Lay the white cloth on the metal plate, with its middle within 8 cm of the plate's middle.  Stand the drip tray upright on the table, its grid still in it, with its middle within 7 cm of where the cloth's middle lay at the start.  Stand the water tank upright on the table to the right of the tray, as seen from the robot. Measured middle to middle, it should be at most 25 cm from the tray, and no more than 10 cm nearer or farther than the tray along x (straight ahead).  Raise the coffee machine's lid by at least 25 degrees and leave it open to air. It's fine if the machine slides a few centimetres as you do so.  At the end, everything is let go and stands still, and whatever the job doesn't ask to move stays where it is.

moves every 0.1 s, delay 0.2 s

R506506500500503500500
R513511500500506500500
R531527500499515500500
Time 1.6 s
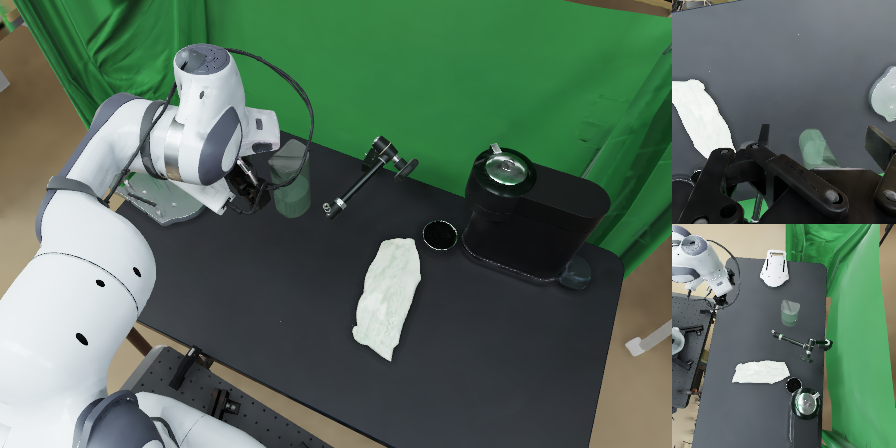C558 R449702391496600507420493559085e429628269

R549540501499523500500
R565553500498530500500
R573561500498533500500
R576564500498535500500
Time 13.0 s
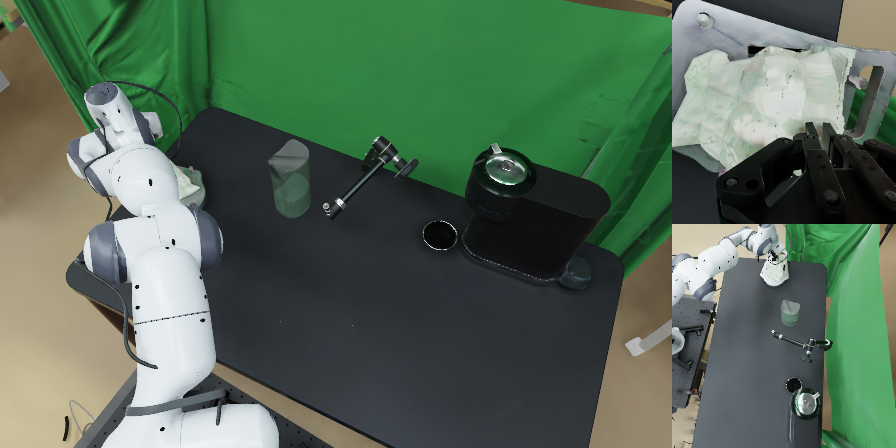C558 R364787477493598517410487541009e419693361

R503507496498500500522
R503506496498500500513
R504505496
R504504496
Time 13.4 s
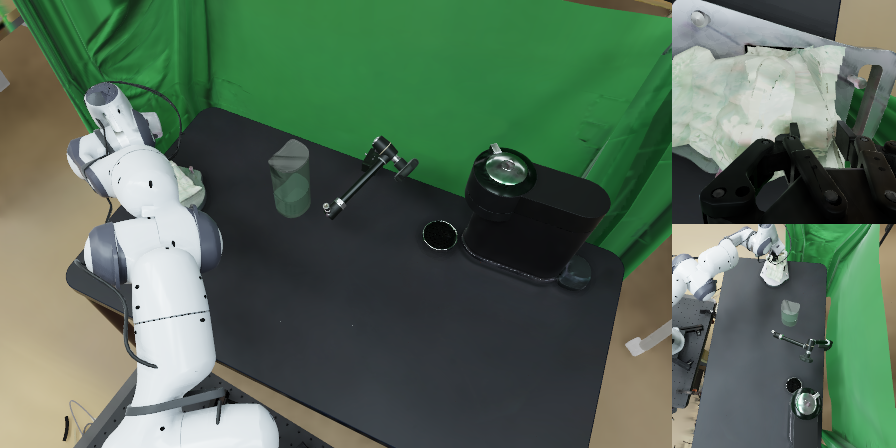C558 R363788477493598518410486541041e419694361

R504504496
R504504496
R504504496
R504504496
R504504496
R504504496
R504504496
R504504496
R504504496
R504504496
R504504496
R504504496
R504504496
R504504496
R504504496
R504504496
R504504496
R504504496
R504504496
R504496495
R505487495
R514465492
R522443489
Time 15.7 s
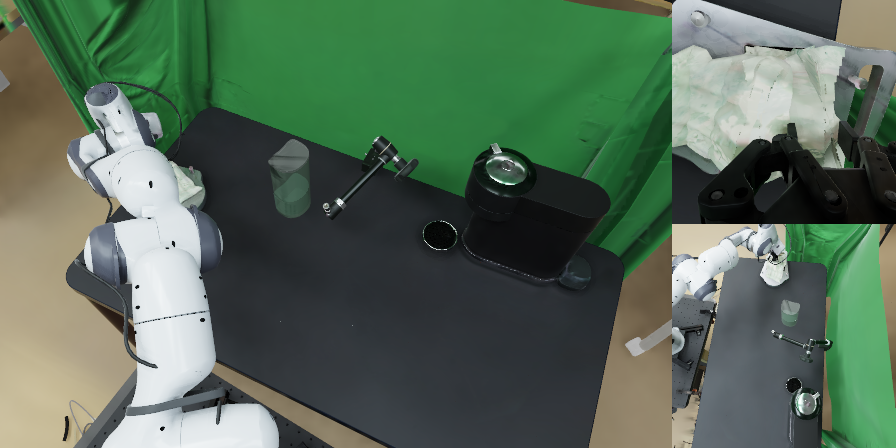C558 R364788477493598518410486541041e419694361

R542428482498502498540
R559417474499503497540
R575423463499504495540
R586434454499505495533
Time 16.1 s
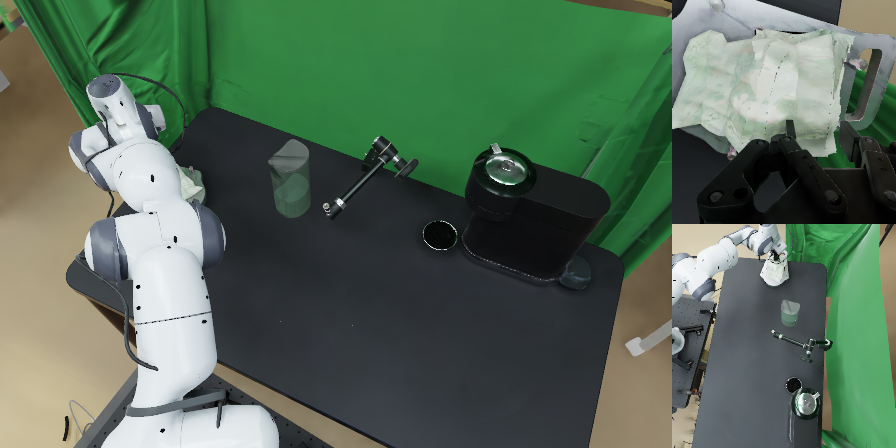C558 R371777479495598520411487543052e424685359

R591445449499506495523
R594453447500507494514
R594456447501507494505
R593456447501507494500
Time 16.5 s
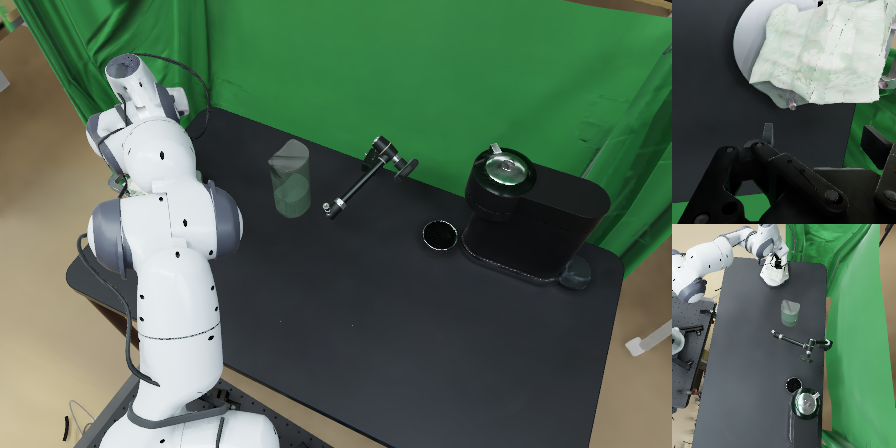C558 R392764474500598520412491547082e433667354

R591456447502506495500
R590455448502506495500
R588455449502505495500
R587455450502504495500
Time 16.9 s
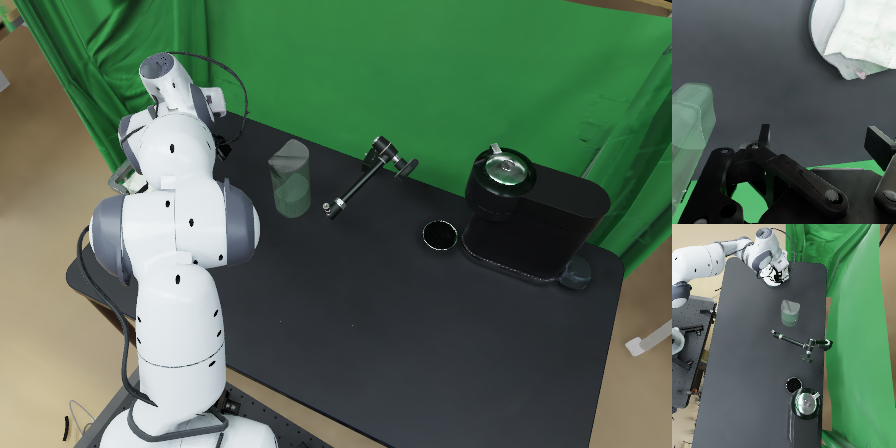C558 R423755465509597522417495556085e442651342

R581457453502503495500
R576459455502503496500
R557466461502501497500
R540472466501500498500
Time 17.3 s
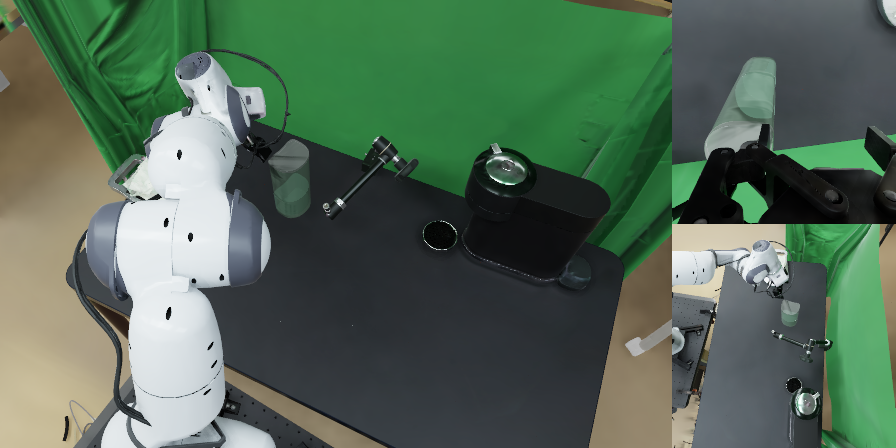C558 R447747458516596523420499561085e447643333

R519479473
R505484479
R498487483500497501500
R497488485500497501500
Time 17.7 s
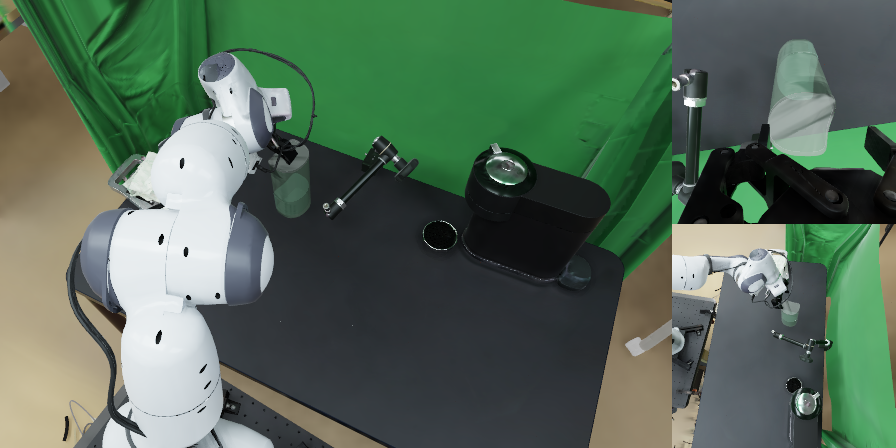C558 R461742452520595523423501563085e448638326

R497488486501497501500
R498487487501497501500
R499487488
R500488490
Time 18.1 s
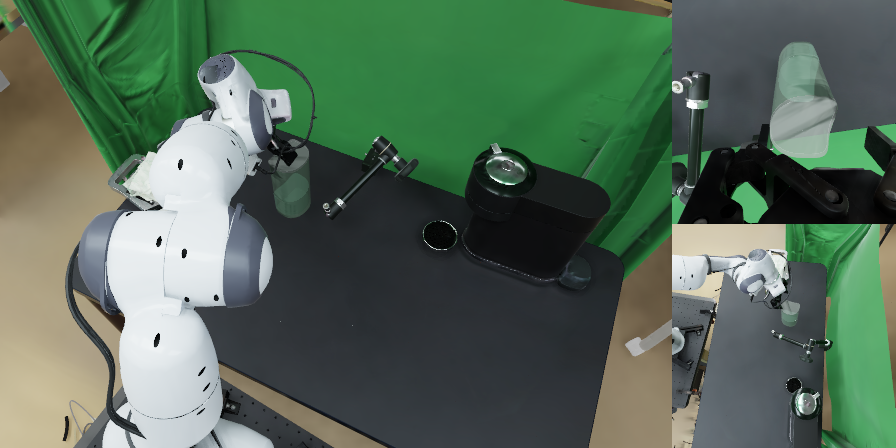C558 R460742451519595523422501562085e448637324

R501491494
R500496498
hold
R499503503
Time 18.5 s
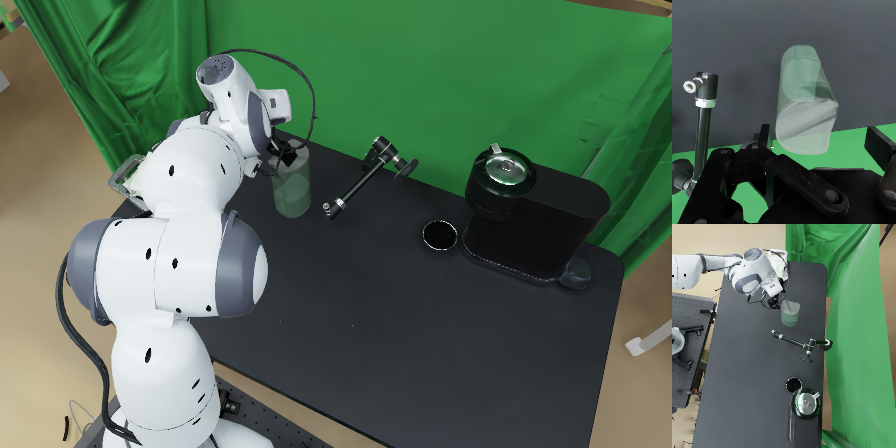C558 R460738448519595524421500561085e447635321

R499503504
R499503504
R499502504
R500502504
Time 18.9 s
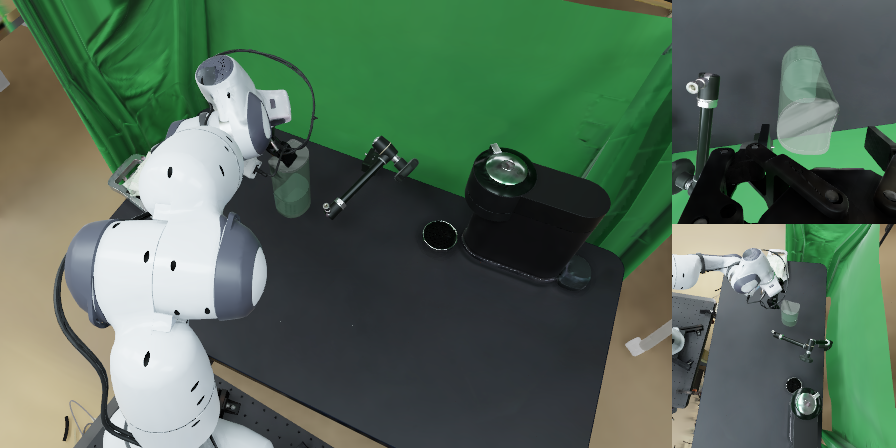C558 R460738447519595524421500561085e447635320

R500502504
R500501504
R500500504
R500499503
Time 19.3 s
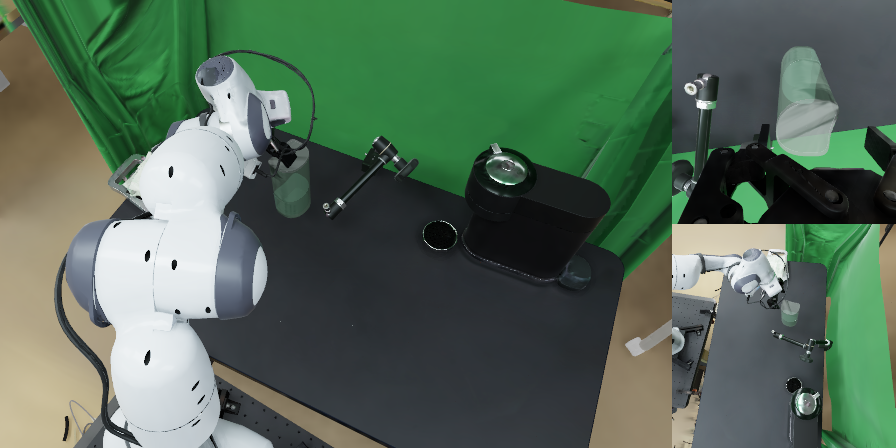C558 R460739448519595524421500561085e447635321

R500499502
hold
hold
hold
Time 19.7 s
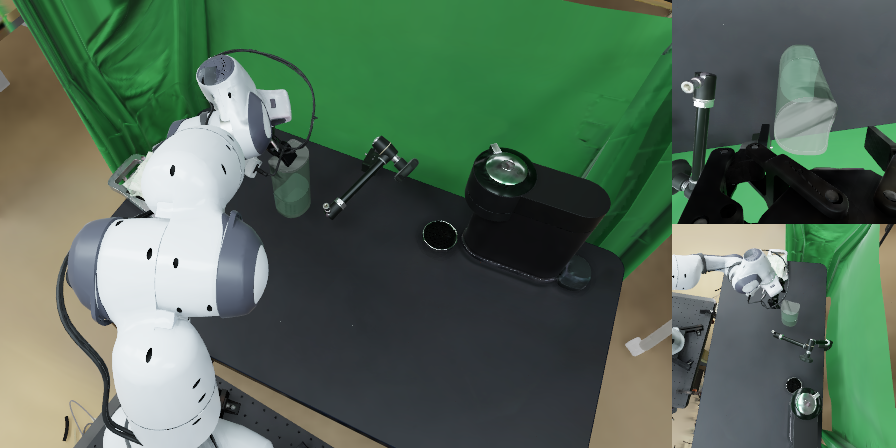C558 R460739448519595525421500561085e447636321

hold
R501507499
R501513499
R501528499
R502541499
R504549501
R506553502
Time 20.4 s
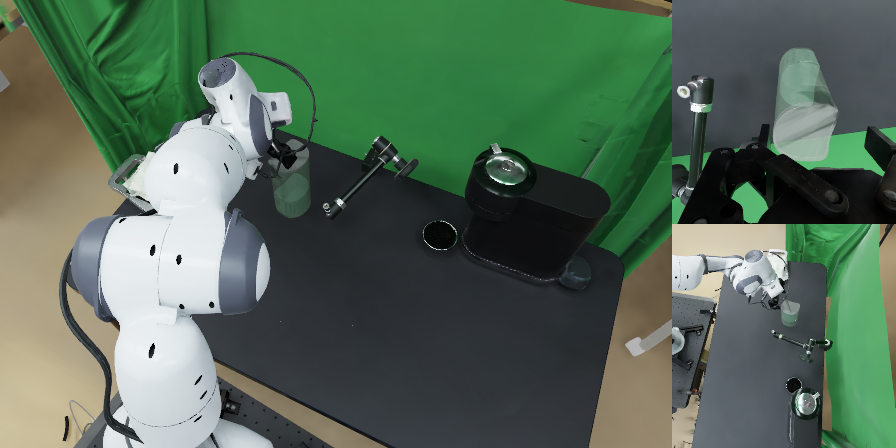C558 R459744449518596524420500561085e448637324

R512542508
R516530514
R520517520
R523509526
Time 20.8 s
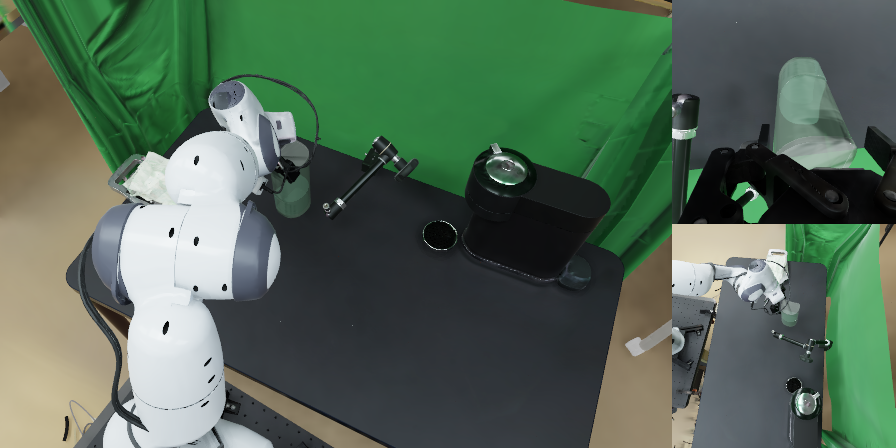C558 R461757449517596523420499561085e450641330

R522506525
R521506523
R516505516
R511504510
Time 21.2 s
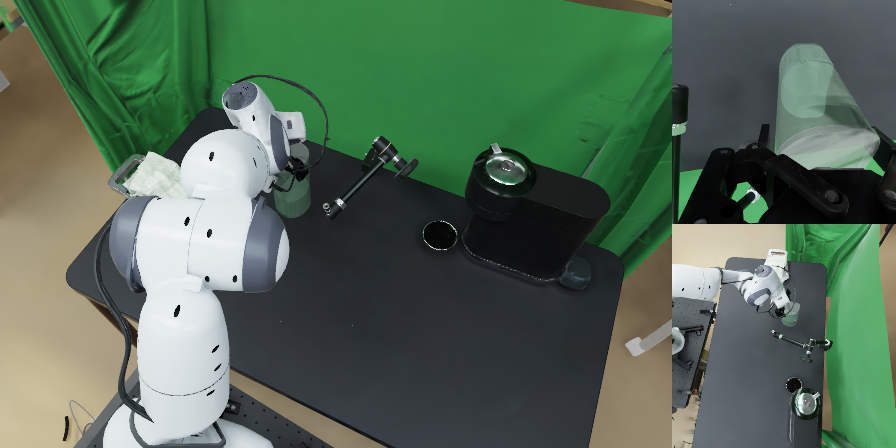C558 R466760456517596524422498562085e453645335

R507502505499498497500
R505500501499498497500
R505499500499498497500
R505499499499498497500
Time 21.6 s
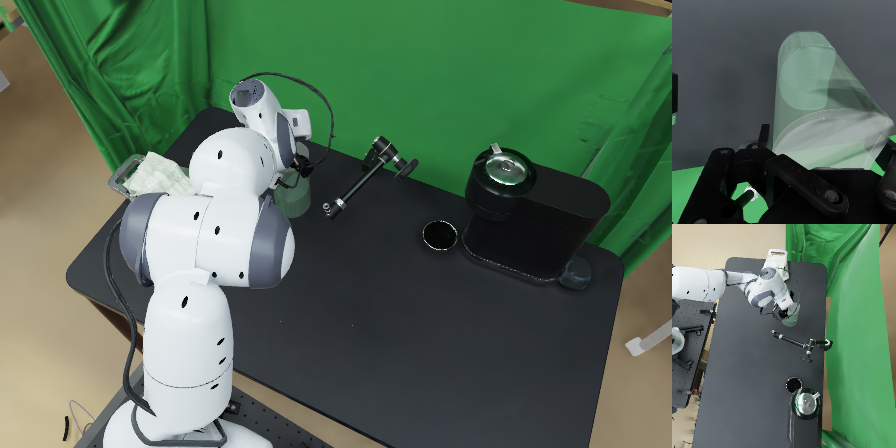C558 R468762458517595525422498563085e454647337

R504500498499499498466
R503500498499499498466
R501500498499500499468
R501500498499500499473
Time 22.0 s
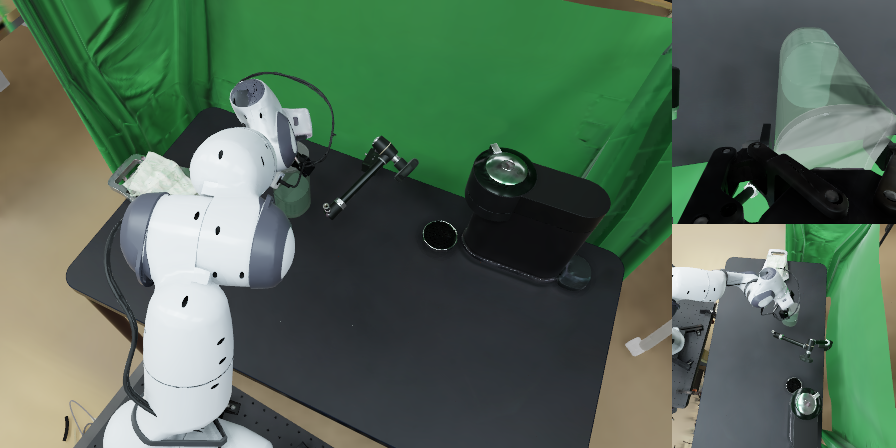C558 R469761459518595525421499561077e454647337

R501500498499500499474
R501501498499500499474
R501501498
R502501498
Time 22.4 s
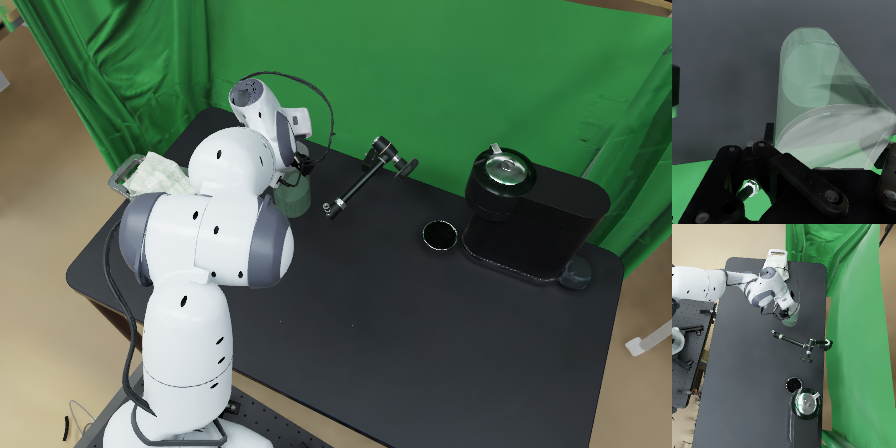C558 R469761459518595525421499561077e453647337

R502501498
R501501498
R501496498
R501491498
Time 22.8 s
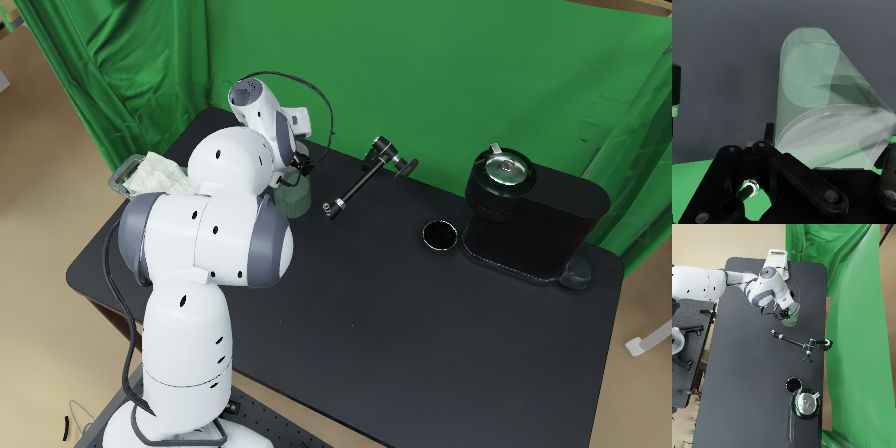C558 R469761459519595524421500561077e453647337

R501478498
R500466499
R499461500
R496458503503500502490
R494464504504500503490
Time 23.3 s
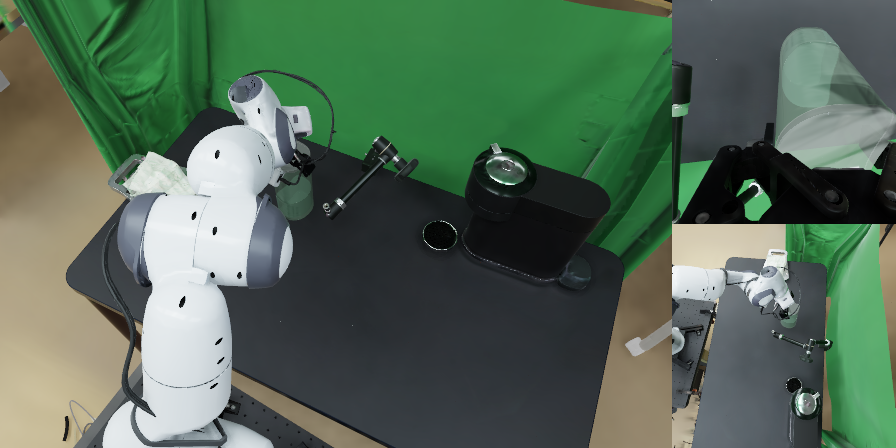C558 R470760457520596521421503561077e453647337

R492472504503500503490
R491479504503500504490
R491483504503499504490
R490483505503499504490
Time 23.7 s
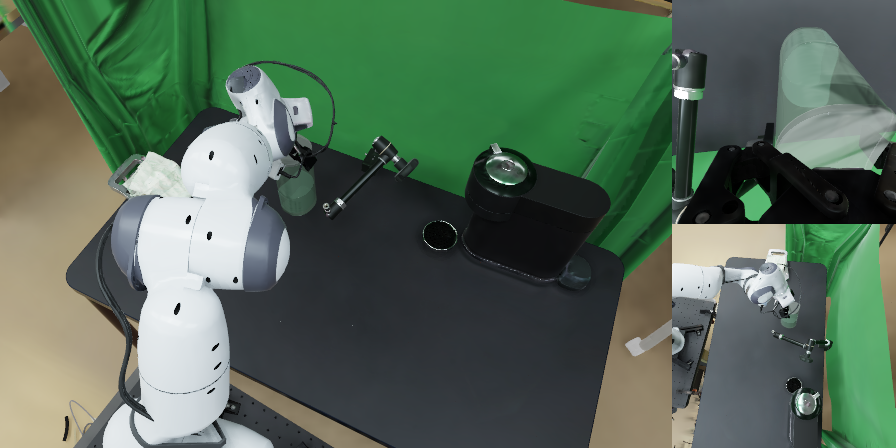C558 R471754457522595521422505562077e452645335

R490483505504499504490
R492484505504500503490
R495487504503500502490
R499493502
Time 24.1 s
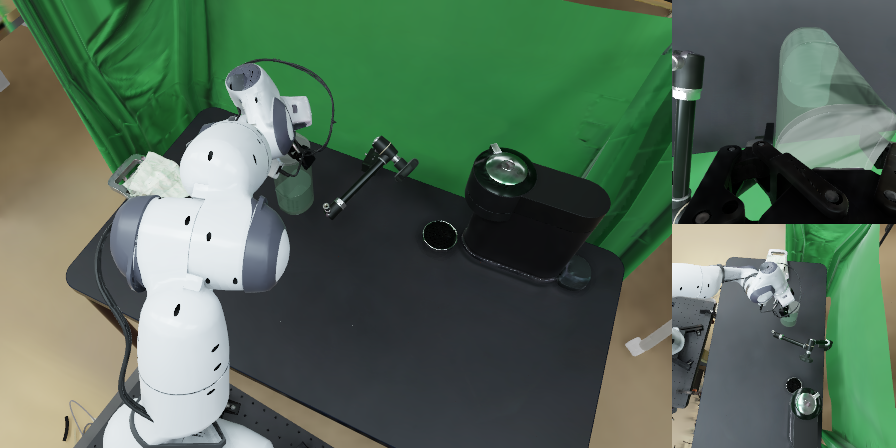C558 R469752458520596522421502561077e452644334

hold
R501503499
R500504499
R499504500
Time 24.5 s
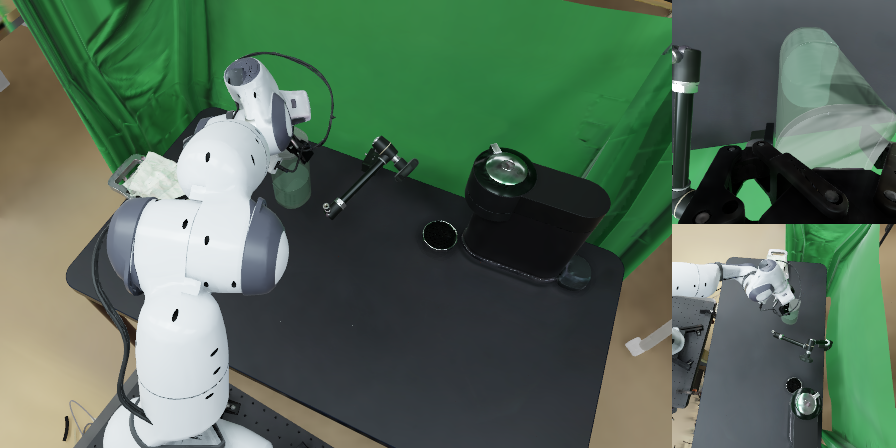C558 R469749458519595524421500562077e452643333

R499503501
R499501502
R499501502
hold
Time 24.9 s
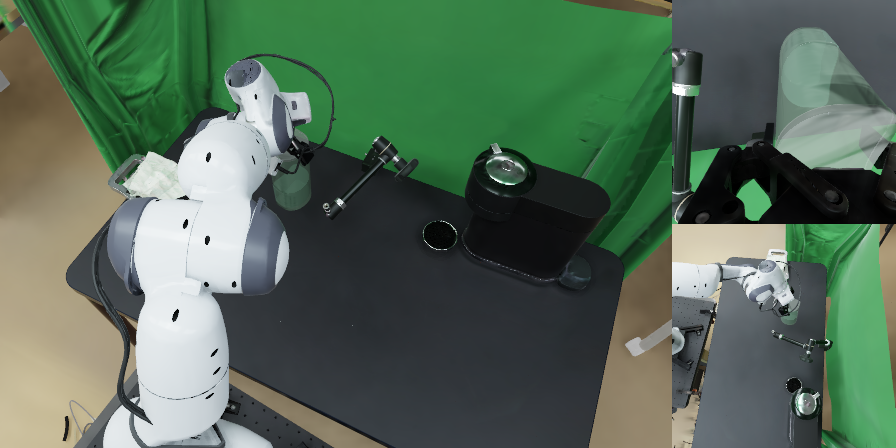C558 R469750458519595524421500561077e452643333

hold
hold
hold
R498501495
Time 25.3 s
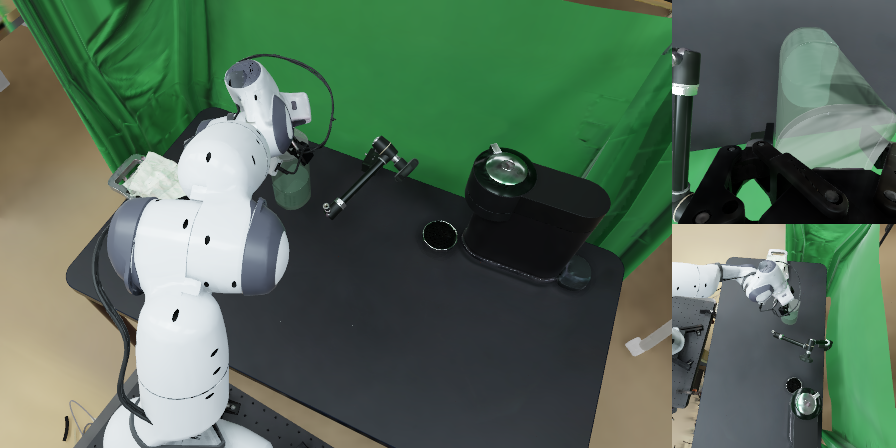C558 R469750458518595524421500561077e452643333

R496501490
R490500474500502500490
R485498460500503500490
R478495438500505499490
R472492421500507499490
R475490407500508499490
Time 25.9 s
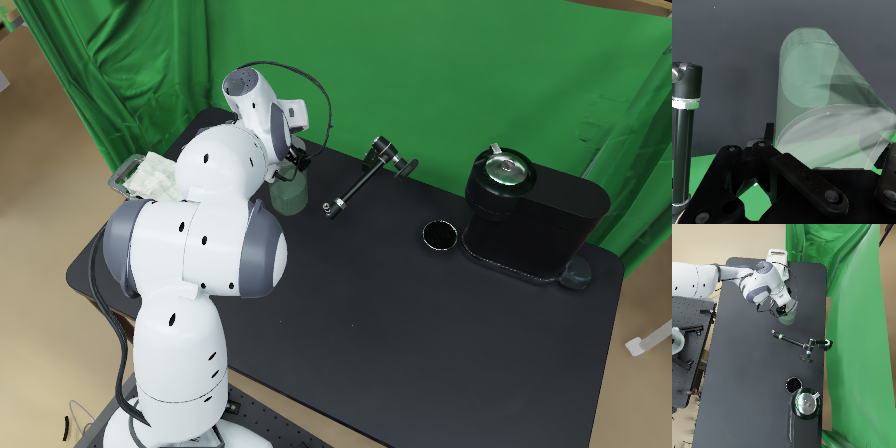C558 R466752452517596524421499561077e451640328

R481489399500508498490
R498489397501509498490
R513489399501510498490
R535489409502510498490
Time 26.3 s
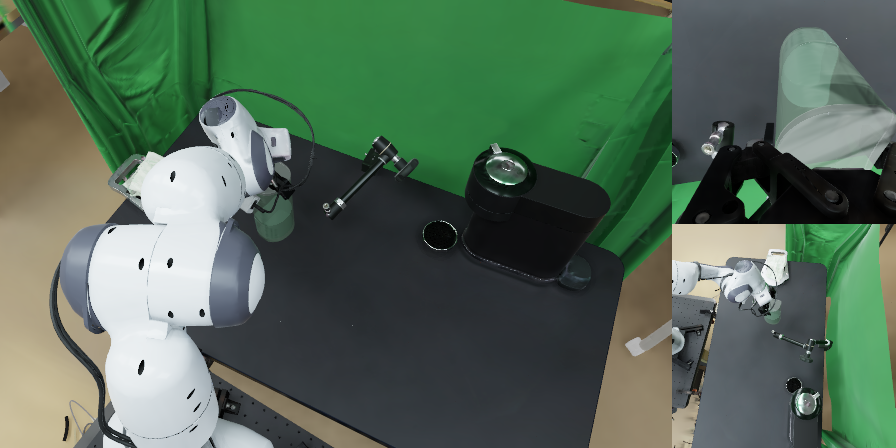C558 R458752428519596521424500565077e446632313

R553488418502511499490
R570488434503510499490
R579488447502508499490
R584489461502506499490
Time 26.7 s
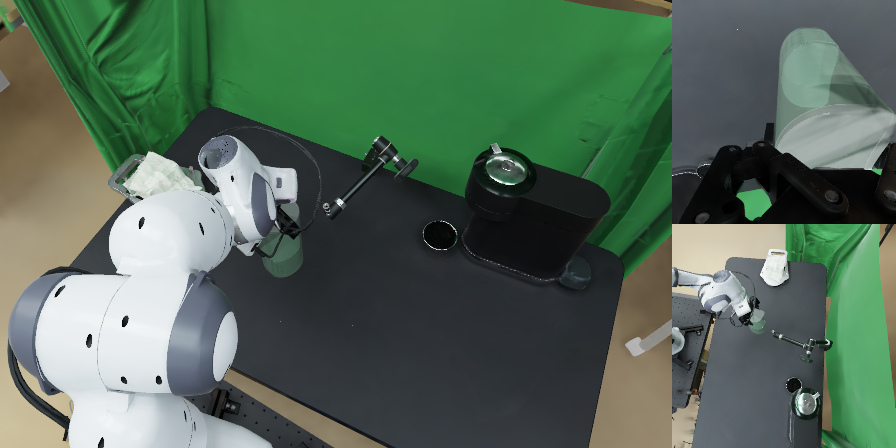C558 R470752404522596519431501573077e442627296

R586490470502506500490
R586491477502505500490
R586492480501505500490
R587494483501504500490
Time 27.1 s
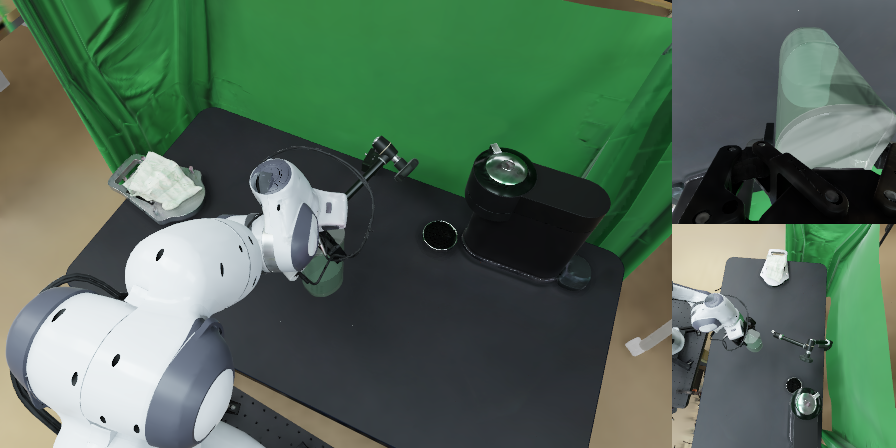C558 R493750394523595519436501577077e444626290

R589495486500504500490
R592496488500504500490
R594497489500504499490
R595498489500505499490
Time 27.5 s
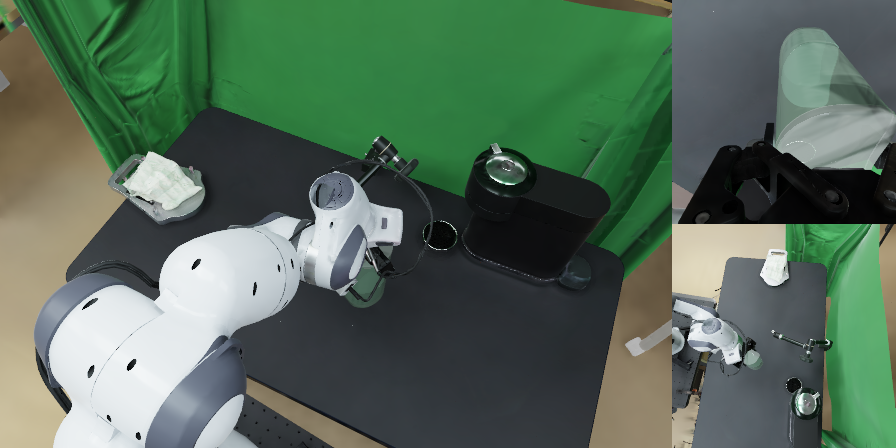C558 R521748385524595518441499581077e449627292

R596499489499505499490
R595499490499504499490
R595499490499504499490
R584504492498504500490
